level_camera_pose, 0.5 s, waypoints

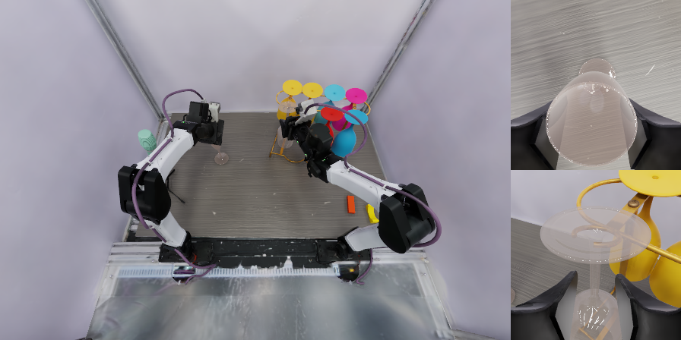R 104 569 539, -37 -3 93, 93 1 37, 39. L -195 688 548, 13 76 64, 98 1 -22, 52. Camera 855, -2 87 49, 100 3 0
R526642385463497593593501537039 L451672387513576564598501478052

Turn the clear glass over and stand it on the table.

R526642385463497593593501537000 L451672387513576564598501478087
